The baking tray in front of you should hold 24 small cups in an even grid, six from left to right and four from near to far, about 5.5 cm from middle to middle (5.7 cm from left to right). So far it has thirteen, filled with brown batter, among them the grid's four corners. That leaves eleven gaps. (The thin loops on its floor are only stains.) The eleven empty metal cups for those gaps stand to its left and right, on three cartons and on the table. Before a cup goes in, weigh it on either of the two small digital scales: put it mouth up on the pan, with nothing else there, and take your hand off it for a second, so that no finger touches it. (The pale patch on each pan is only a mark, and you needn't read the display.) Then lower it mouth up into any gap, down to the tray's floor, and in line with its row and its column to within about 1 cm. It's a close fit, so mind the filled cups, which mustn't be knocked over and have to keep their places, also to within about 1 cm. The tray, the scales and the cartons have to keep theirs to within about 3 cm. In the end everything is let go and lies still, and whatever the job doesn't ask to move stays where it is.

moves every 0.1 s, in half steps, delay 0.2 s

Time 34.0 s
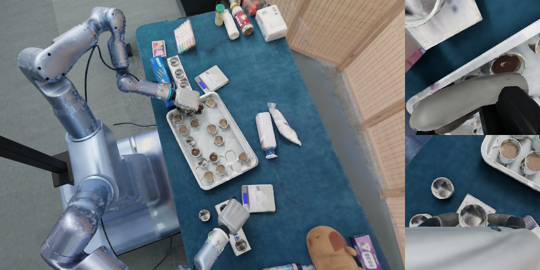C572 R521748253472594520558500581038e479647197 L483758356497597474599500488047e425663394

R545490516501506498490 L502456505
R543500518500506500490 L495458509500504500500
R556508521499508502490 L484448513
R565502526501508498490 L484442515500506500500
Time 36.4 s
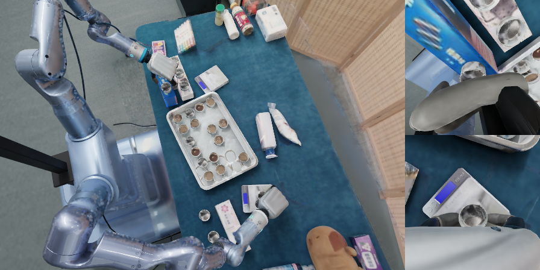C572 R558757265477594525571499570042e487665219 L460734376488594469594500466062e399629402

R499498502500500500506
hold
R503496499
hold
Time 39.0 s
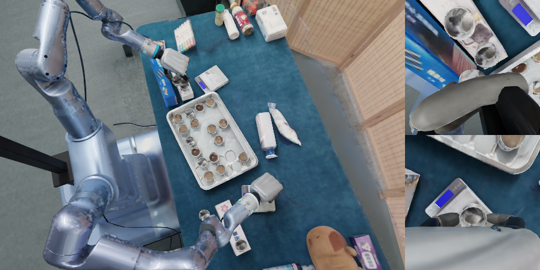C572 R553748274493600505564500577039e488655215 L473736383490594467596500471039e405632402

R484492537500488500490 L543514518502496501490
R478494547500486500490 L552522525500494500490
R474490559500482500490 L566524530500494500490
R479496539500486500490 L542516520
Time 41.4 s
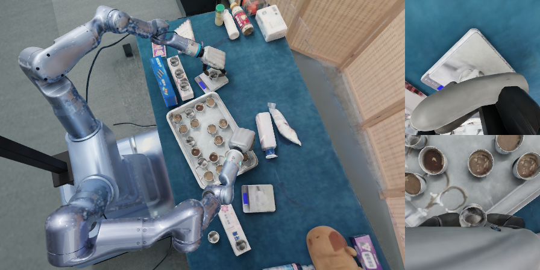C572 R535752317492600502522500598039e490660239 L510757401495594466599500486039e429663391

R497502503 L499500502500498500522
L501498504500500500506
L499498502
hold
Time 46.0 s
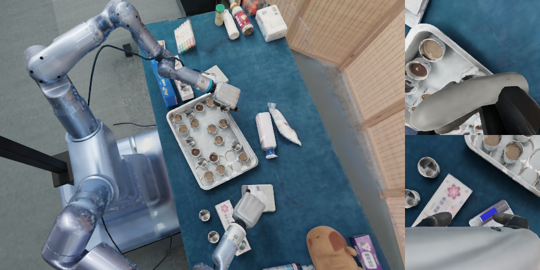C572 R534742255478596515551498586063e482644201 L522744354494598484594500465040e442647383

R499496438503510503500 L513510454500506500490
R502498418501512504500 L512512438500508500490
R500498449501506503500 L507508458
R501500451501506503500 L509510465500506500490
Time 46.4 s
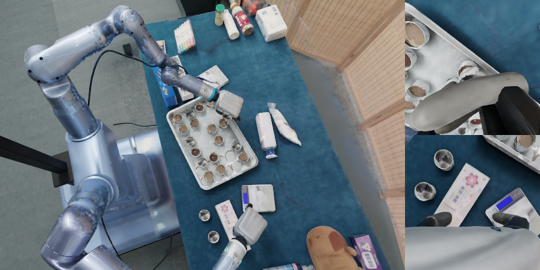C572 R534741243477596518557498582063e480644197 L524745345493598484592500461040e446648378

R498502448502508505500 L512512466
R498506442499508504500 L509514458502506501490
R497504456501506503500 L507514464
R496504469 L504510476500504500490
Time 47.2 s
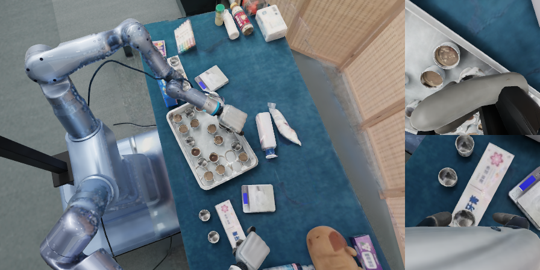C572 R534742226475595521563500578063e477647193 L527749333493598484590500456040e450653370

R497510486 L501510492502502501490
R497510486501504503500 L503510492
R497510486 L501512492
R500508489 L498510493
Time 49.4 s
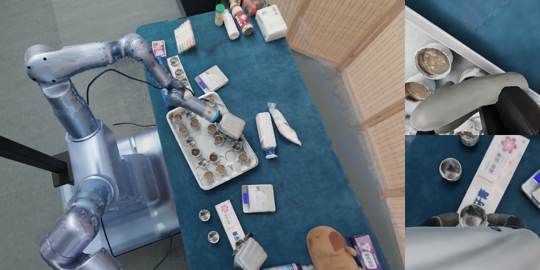C572 R533750222474594523565500576038e476655193 L526759330492598484589500455047e449663368

R530482541499504497490 L469460544
R529488544 L465470549497500501500
R529494544 L463474548
R533498548500504500490 L459476553496502501500
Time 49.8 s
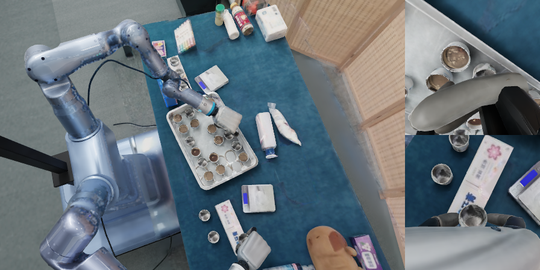C572 R537746228474594522565500576038e478651195 L522753335491598483589500454047e447655374

R534500559 L455476558495500502500
R522500540 L471484545
R522502540500502500490 L469486540497500501519
R527508548 L458484544496502501519
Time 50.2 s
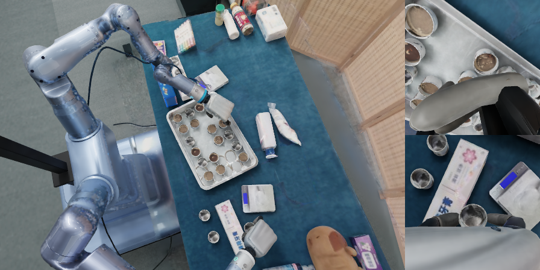C572 R542746238475594523567500574038e481650199 L514748345489598480589500454047e440650385

R532506565502504501490 L451484563497502501512
R524504541 L467490543499502502505
R522506538 L469490544
R529512544 L459488547497502501500
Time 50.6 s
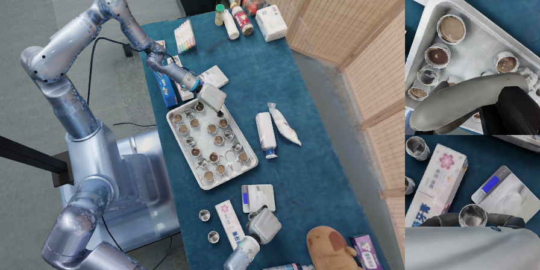C572 R547747247475594523568500573038e484652204 L506745353488597477588500453062e432647392

R531512560500502500490 L452486561497502501500
R522508540 L468490546
R519510535500504500490 L469490544500502500500
R523516536 L459490547496502501500
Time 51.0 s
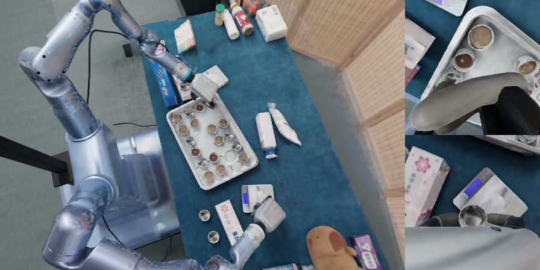C572 R552749255475594523569500572038e486655209 L498743362486596476587501452063e425644397

R523520549 L451494565499502502500
R516512531 L469494544
R508512518 L470496540498502499500
R507514509 L464496540
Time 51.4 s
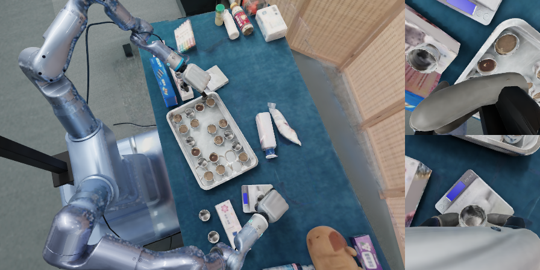C572 R556752263476594524570500571038e487659215 L490742371484595474587501451063e421640399

R505516510500502500490 L461502550500502500500
R503512510 L470500536
R504506508 L481498523498502499500
R503504503 L485504518
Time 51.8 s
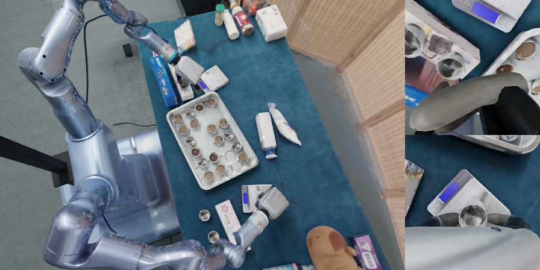C572 R557755265476594524571500571038e487663217 L483742378483595472587500450063e418640400

R502504501 L488510517
R501504503 L487514512
R502502501 L488510509
R500502500 L491508507497500501500
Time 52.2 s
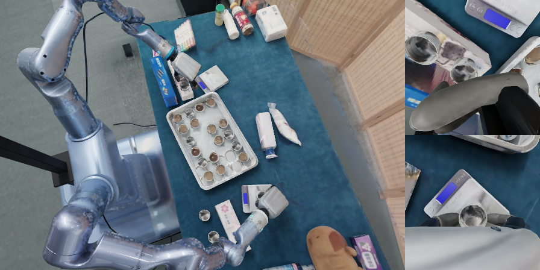C572 R558756265476594524571500570038e487664218 L481743382483594472586500449063e416641400

R500502500 L490508509
R499504502 L490508509
R500504500500500500538 L494504504
R500504500500500500538
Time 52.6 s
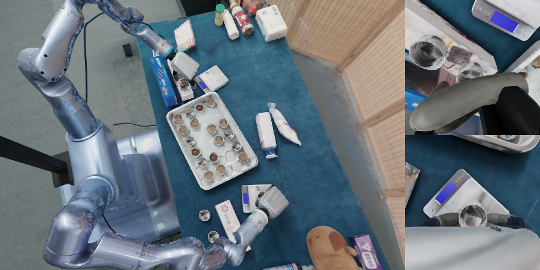C572 R558757265476594524571500570038e487665218 L479745384483594471586500450063e416643401

R501500498500500500522
R500498500500500500506
hold
hold
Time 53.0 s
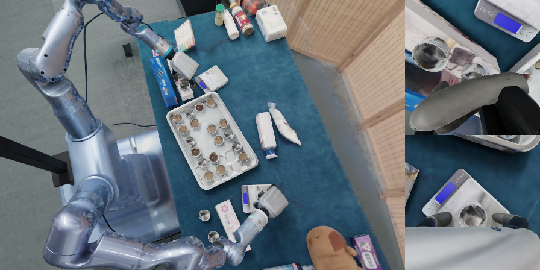C572 R557757265476594524571500571062e487665219 L478745384483594471586500450063e416643401

R503498497
R503498499
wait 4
L498508499
R500498500 L499516497
L501520498
R502498501 L502518501
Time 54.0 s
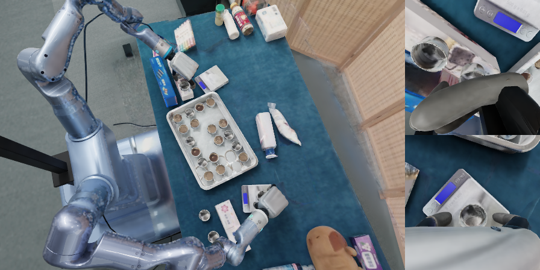C572 R558757265476594524571500570063e487665219 L478746384483594470586500449063e416644401

R501498503 L502514501
R501496503 L500512500
R499498502500500500460 L500508500500500500460
R500500500500500500460 L502504501500500500460
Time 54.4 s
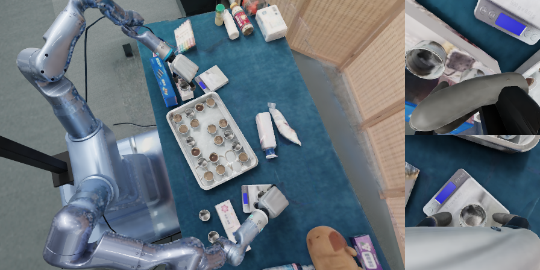C572 R558757265476594524571500570063e487665218 L478749384483594470586500449063e416647401

R500500500502500501478 L502498501500502500477
R500498500500500500489 L500496500500502500489
R493488508500496500489 L509484503500498500489
R489476513500496500489 L516470508500494500489
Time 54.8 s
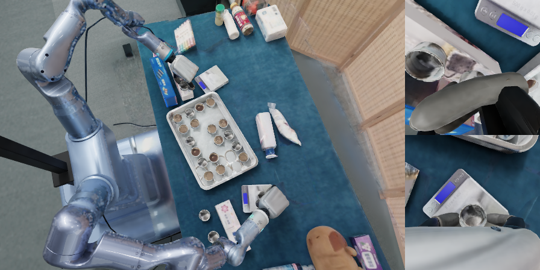C572 R558756265476594524571500570039e487664218 L478750384482594470586500449038e416648401

R481466529501490498490 L541474521503486499490
R468468542502486501490 L560486533503480499490
R471474538500486500490 L557494529500482500490
R470476540500486500490 L557502529500482500490
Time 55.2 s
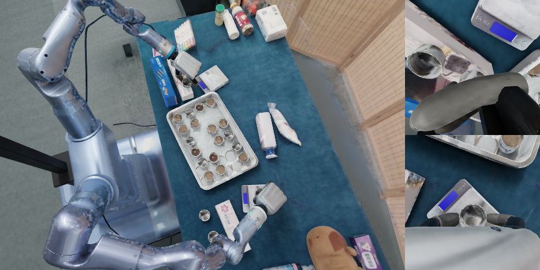C572 R554752269475594523567500574039e488659217 L483746386484594469589500455038e417645400

R464478546500484500490 L563510531503478499490
R457478553500482500490 L569512534503476499490
R475484533501490498490 L544508520500486500490
R474488535501490498490 L544514520500488500490
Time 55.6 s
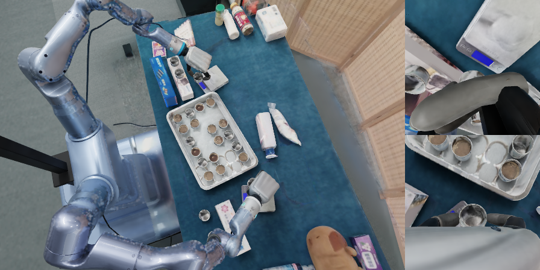C572 R546748278472594520559500581039e489654218 L495747393489594467595500468038e421648399

R463490544500486500490 L552522527502482501490
R454488556502480501490 L559526530502480501490
R457496553500480500490 L544524518500486500490
R462508546500484500490 L528524512502492501490
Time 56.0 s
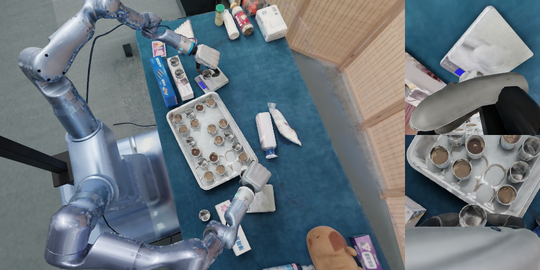C572 R539746287471594517551500586039e490651219 L504750398493594466598500480038e425654396

R462512541500486500490 L514522507500494500490
R469510531500488500490 L512516507
R481504523500492500490 L509510503500496500490
R489512513 L504508501
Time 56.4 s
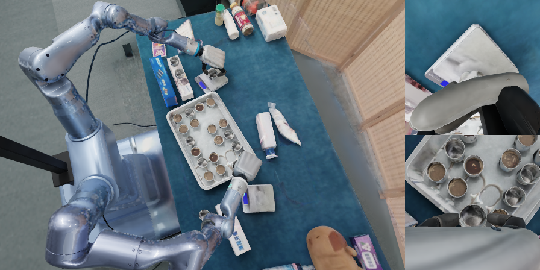C572 R532747295469594514542500591039e491652223 L510754401495594466599500486038e429660393

R493518508500496500490 L503506499
R493518508 L502506501
R494516504 L501504503
R494514506 L501504503
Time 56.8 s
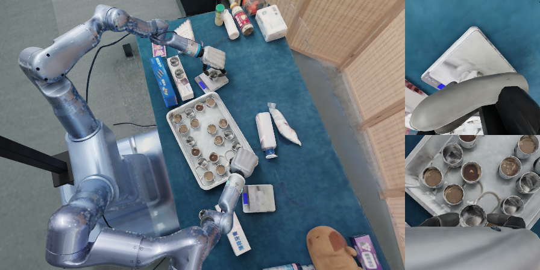C572 R530749298468594513539500592039e491654225 L510756401496594466599500487038e429662392

R495514507500498500490 L500504500
R496512505 L500504500
R497506503 L500504500500500500537
L500502500500500500537
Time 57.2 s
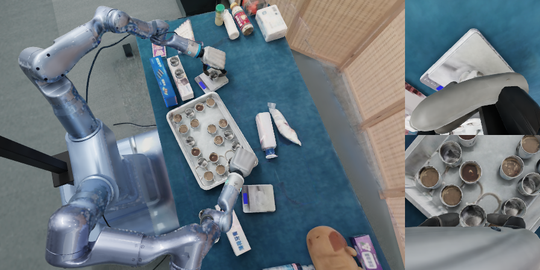C572 R529752299468594513538500592039e491656226 L511757401496594466599500487038e429663392

L500500500500500500522
L500498500500500500506
hold
hold
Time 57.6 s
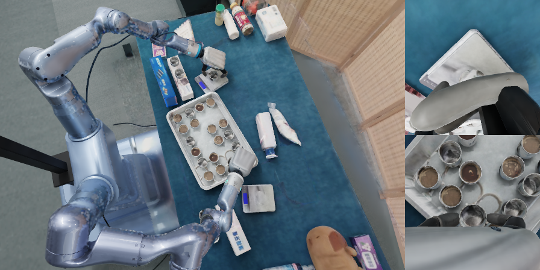C572 R529752299468594513538500593039e491657226 L511757401496594466599500487062e429663391

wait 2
R500514500 L502498501504500499500
R500526500 L502496501507500498500
R496532499 L500496500506498500500
R496532499 L497498503508500501500
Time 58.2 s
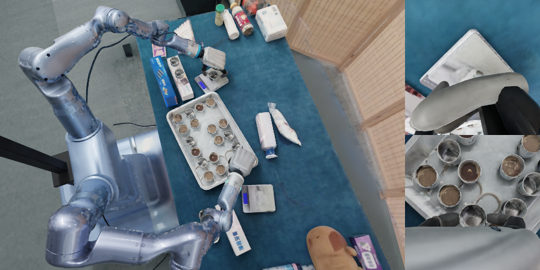C572 R530754299469594513537500593039e490658227 L511757401496595468599500486063e429662392

R498524499 L497500503507500498500
R499516497 L499500504507500498500
R501508498500500500521 L497502501504498501460
R499506497500500500521 L500502500502498501460
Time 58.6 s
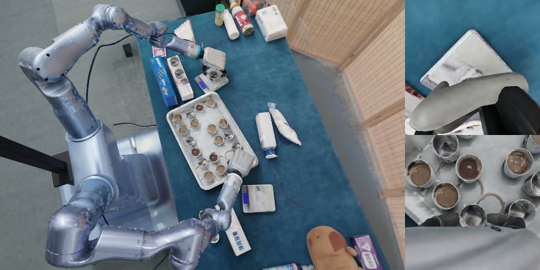C572 R529759299469594513537500593039e490663228 L511756401497596473599499486063e428661393

R499502497500500500511 L500500500502500501477
R499500496500500500505 L498498499502500501488
R499484496 L498488499502500501488
R499468496 L500478500500500500488
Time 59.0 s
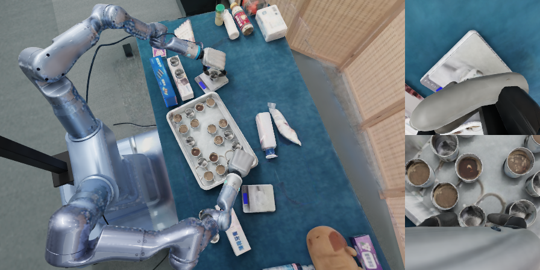C572 R529759300469594513537500593047e489663228 L511756401497597474599500487039e428660393

R496448477 L501466492
R486436463499502497500 L504458478500504500490
R479448446498506495500 L505462462498506499490
R476462438498506495500 L506470455500508500490
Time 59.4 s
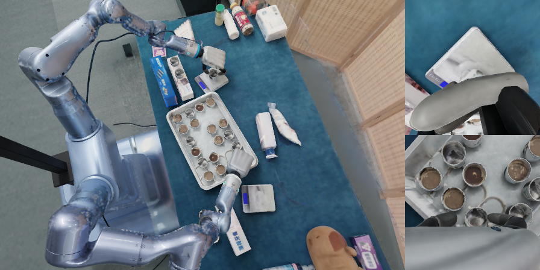C572 R527752297469594512536500593047e490657224 L510752400496597474599500486039e427656395

R473472435499506497500 L503478450500508500490
R474476437499506496520 L505482446500508500490
R470480436499506496520 L503490444500508500490
R468484435497506497511 L504492442500508500490
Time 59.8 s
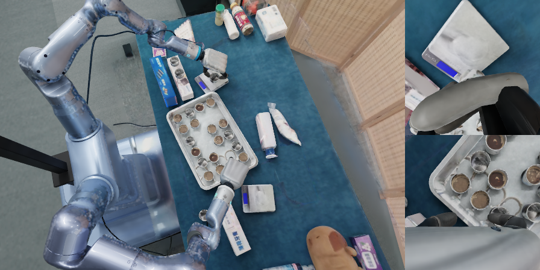C572 R521745285473596511537500593051e488647212 L511746391495597475598500481039e426650396

R469490433497504497500 L503496439497508501490
R469496433499504496500 L504498437497508501490
R467500433498504495500 L503502439500510500490
R465506434498504495500 L504506437497510501490
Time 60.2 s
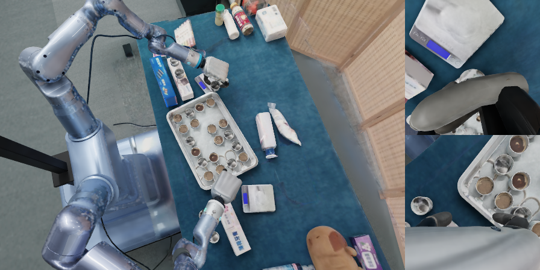C572 R514742273477597510540500592063e483643202 L512745381494597475597500475039e427649395

R466510435498502495500 L504508437498510499490
R465514434498502495500 L503508439500510500490
R469522444498502495500 L502512441499508502490
R474530454499504497500 L504512453500508500490
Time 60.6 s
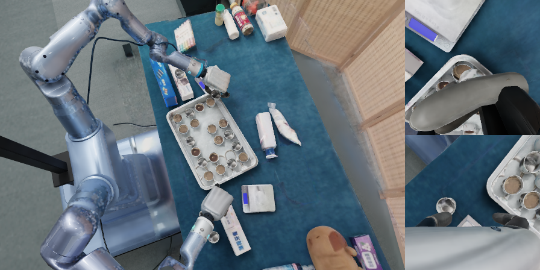C572 R507744260481598509541500591063e477643194 L512746370492597476595500469039e430650393

R479530465499502497500 L502512460498506499490
R482524472 L502512471500506500490
R490516481 L501506479
R493516489 L501508485
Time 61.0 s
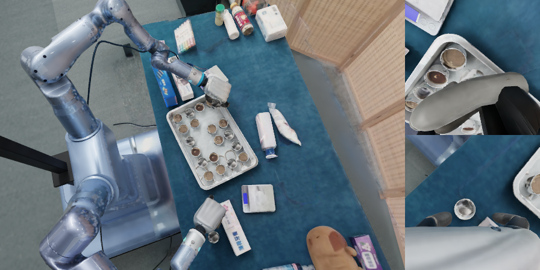C572 R503749251483598508542500591063e474647190 L513749361491596475594500465039e433651391

R496518494501502498500 L500510487
R495518496 L500510487
R497516497 L502506490501502498490
R499514496 L501506492
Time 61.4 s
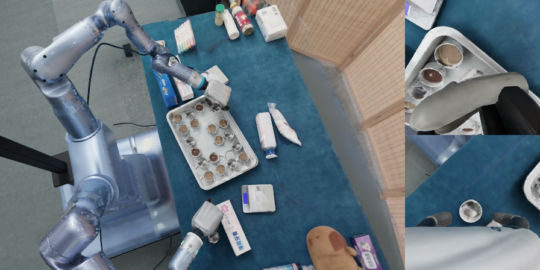C572 R501753249484598508543500590063e473650189 L513751359490596475593500464039e434653390

R498514495 L501508492
R497514497 L500510494502502501490
R497510497 L500506494
R498506499 L499502496
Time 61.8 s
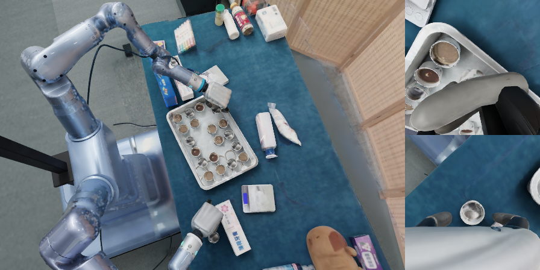C572 R501755248485598508543499590063e472653189 L513752357491596475593500464039e435654389

R498502499 L499502497
hold
L499502497
L497502497
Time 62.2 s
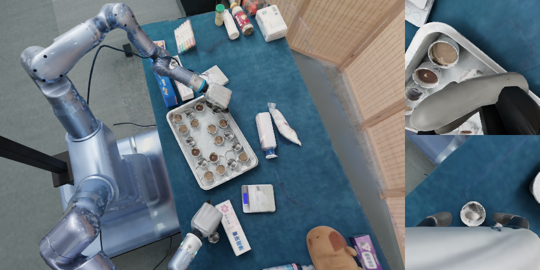C572 R501756248484598508543499590063e472654189 L513752357490597476593500464039e435655389

hold
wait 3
R501508498 L501512498
R501516498 L501524498
R500520500 L500532500
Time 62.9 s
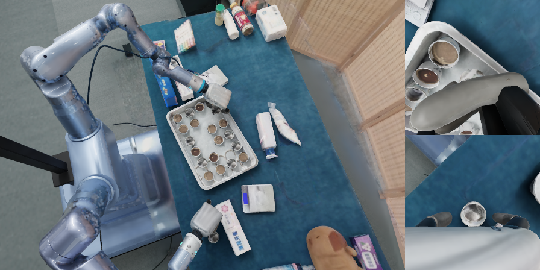C572 R501757248484598508543499590063e472655189 L513753357490597476593500463039e435655389

R497518501 L499532502
R498514499 L499522502
R500512500 L499514502
R500508500498500499460 L499508502501500498520
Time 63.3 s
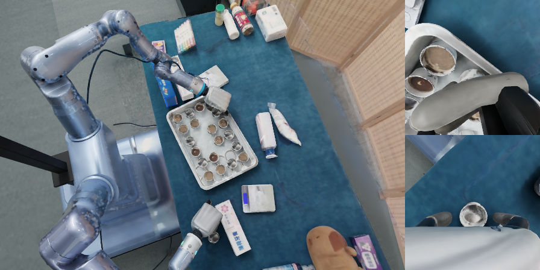C572 R501760248485598508543499590063e472658189 L513758356490597476593501463039e435660387

R499504502498500499460 L499506502501500498520
R500500500500500500479 L501500503500500500511
R501500498499500502489 L501496503500500500505
R501482498500500500489 L501486504
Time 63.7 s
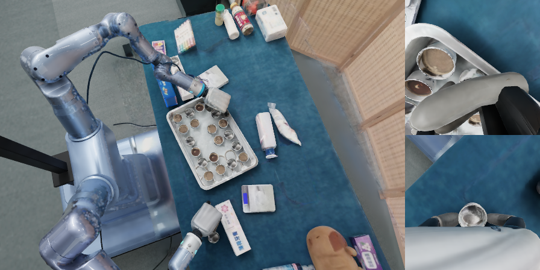C572 R501761248485599508543500590039e472658190 L513760356490597476593500463046e435661387

R503464499500500500489 L499474502
R518446504 L491468514
R531436509500504500490 L481466523498502499500
R531444509 L482474527
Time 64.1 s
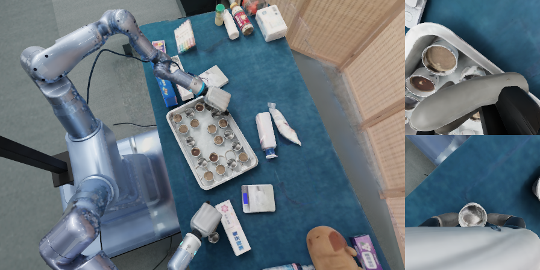C572 R501756248484598508543500590039e472654189 L512757357490597476593501463046e435659388

R541458511498508499490 L477476534500504500500
R555464514498510499490 L470476536
R565460520501510498490 L464478546502504501500
R540474512500506500490 L476486530
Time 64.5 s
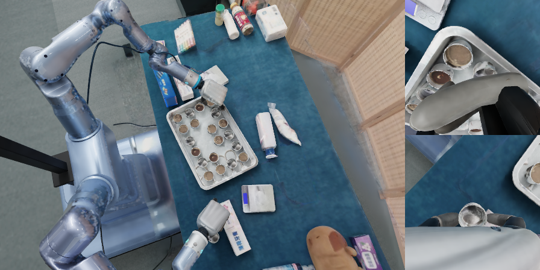C572 R508746250484598508547500588039e474645190 L508751361489596474592500461047e431653392

R544484514500508500490 L478486532501504498519
R558490517500510500490 L469482533498504499519
R574486525501512498490 L461482550501504498512
R544492518500508500490 L476486532501502498505
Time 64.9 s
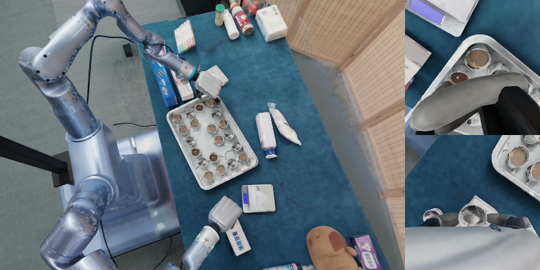C572 R518742253485599509553500585039e476641193 L502748367488596473591500459058e427649396

R543500518499508502490 L476488532500504500500
R557506519499510502490 L468486535
R571502526502512501490 L463486550503504499500
R544502518500508500490 L474490531
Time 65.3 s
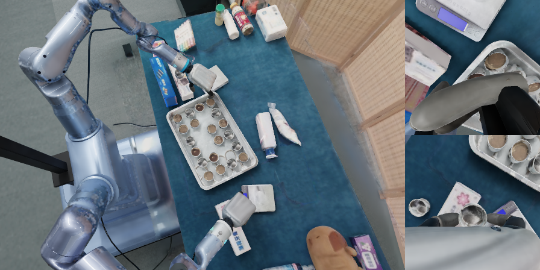C572 R529741256486599510558500581039e479641197 L496746373487595472590500457063e423645398

R543510518500508500490 L474490531500504500500
R556518522502510501490 L468488535
R567518527502510501490 L461488550500504500500
R542512520 L474492531
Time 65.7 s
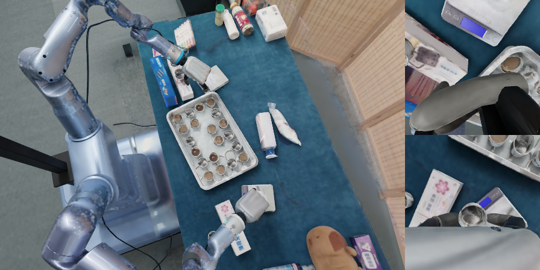C572 R540742259487599511564500577039e483645202 L490743380486595472589500455063e420642399

R536522517500506500490 L471494534500504500500
R548536520500508500490 L463492538497506501500
R551538523500510500490 L456494550
R532534516 L460498545500506500500
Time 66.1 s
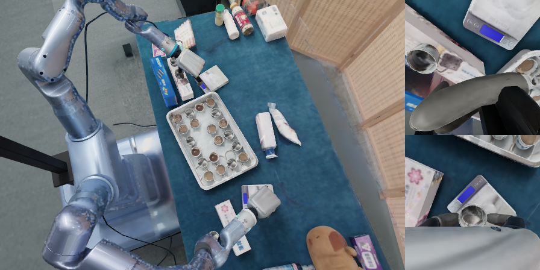C572 R551747262487598512569500573039e486651208 L484742387485594471588500453063e418641400

R515528512 L463502538
R506524506 L468504529498504499500
R506520506 L475504521
R502512505 L484502513
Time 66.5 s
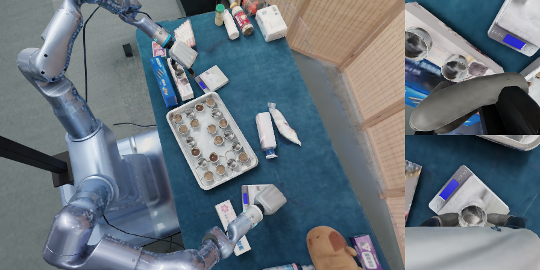C572 R557753265488599512571500570039e487659213 L477742395484594471587500451063e415643401

R501506504 L486508508
R501504503 L489510507
R501506503 L486514508499502502500
R501504503 L489512507
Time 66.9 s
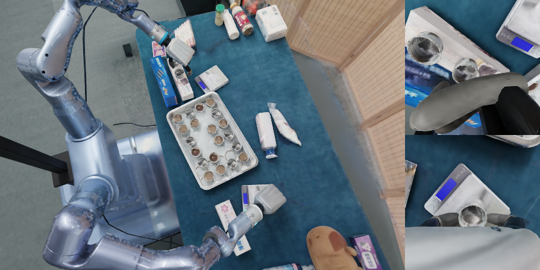C572 R557756265488599512571500570039e487661215 L474743398484594471587500450063e413646402

R501504503 L490512505
R501504503 L492508504
R501504503500502500537 L494504500
R499502502500502500537 L496502499
